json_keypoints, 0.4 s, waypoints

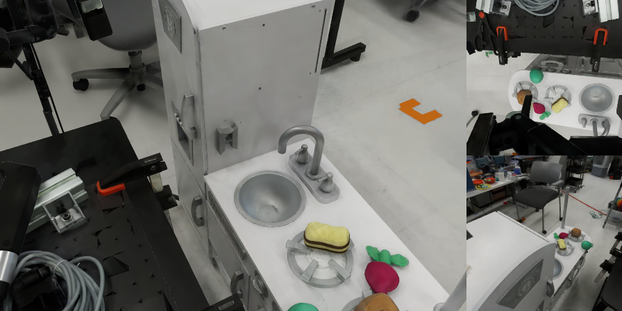R 301 100 552, 9 -22 -97, -5 97 -22, 87. Camera 268 -319 770, 29 64 -71, 91 -41 0
{"arm": {"points": [290.8, 126.4, 668.7, 304.2, 48.1, 563.9, 298.5, 152.7, 540.1]}}

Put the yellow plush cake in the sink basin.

{"arm": {"points": [458.6, 159.1, 635.4, 453.8, 102.7, 516.7, 467.2, 209.2, 514.2]}}
